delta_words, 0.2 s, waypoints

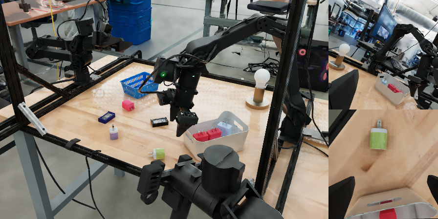R 36 541 830, -23 97 -3, -20 -2 98, 79. L -161 402 1221, 88 -19 -44, -48 -45 -76, 80. Camera 647, 0 50 86, 100 0 0

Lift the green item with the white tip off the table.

R left 39 down 38 near 20 tipnear 2 cw 4 tipleft 1 open 1 L right 0
